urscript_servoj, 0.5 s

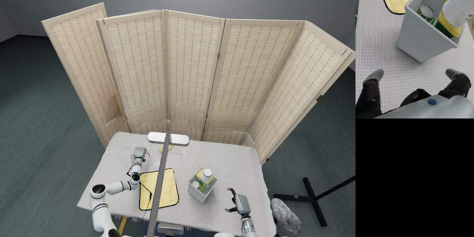R joints 0 -68 1 -95 -91 81 6, 304 -347 180, 40 55 -73, 91 -16 38, 104, tips 15 61 147, 12 160 152, -3 82 90, -22 83 86, -36 84 75. L joints -52 -88 -37 -78 11 53 71, 580 251 157, 24 -18 -95, 97 12 23, 39, tips -5 89 127, 11 123 146, 17 78 86, 32 81 77, 49 80 70. Camera -59 -43 1279, 69 4 -72, 7 -100 1
servoj([-0.0071, -1.1791, 0.0185, -1.6519, -1.5816, 1.4184, 0.1028]) # right
rq_move(2) # right
set_thumb([0.015, 0.061, 0.147]) # right
set_index([0.012, 0.160, 0.152]) # right
set_middle([-0.003, 0.082, 0.090]) # right
set_ring([-0.022, 0.083, 0.086]) # right
set_little([-0.036, 0.084, 0.075]) # right
servoj([-0.9103, -1.5409, -0.6519, -1.3600, 0.1931, 0.9182, 1.2305]) # left
rq_move(157) # left
set_thumb([-0.005, 0.089, 0.127]) # left
set_index([0.011, 0.123, 0.146]) # left
set_middle([0.017, 0.078, 0.086]) # left
set_ring([0.032, 0.081, 0.077]) # left
set_little([0.049, 0.080, 0.070]) # left

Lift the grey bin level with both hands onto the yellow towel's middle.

servoj([-0.0279, -1.2927, 0.0508, -1.6884, -1.4702, 1.3947, 0.2013]) # right
rq_move(27) # right
set_thumb([0.015, 0.066, 0.146]) # right
set_index([0.011, 0.156, 0.153]) # right
servoj([-1.2609, -1.5198, -0.6969, -1.3178, -0.4929, 0.9162, 1.5315]) # left
rq_move(181) # left
set_thumb([-0.005, 0.091, 0.125]) # left
set_index([0.011, 0.119, 0.146]) # left
